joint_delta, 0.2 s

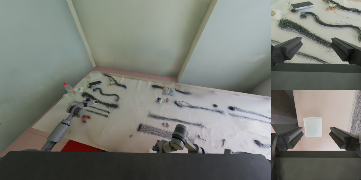R joints 98 -93 -123 -109 11 104 -19, 218 -153 62, 4 12 -99, 96 -27 0, 72. L joints 78 96 -98 -83 12 47 -18, 688 482 86, 73 1 -68, 2 -100 0, 74. Torso joints 21. Base. Camera 108 -2 873, 69 1 -72, 1 -100 0

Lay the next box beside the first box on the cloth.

R520495566499503525533502 B500500500
